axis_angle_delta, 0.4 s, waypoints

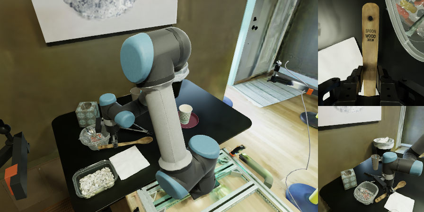R 397 251 82, 0 0 -100, 96 -27 0, 19. Camera -355 387 852, 72 -39 -58, -47 -88 1

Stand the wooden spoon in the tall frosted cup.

position: 0.1 -0.1 0.4; rotation: 0.26 -0.78 -0.57 0.3; gripper: 0.0
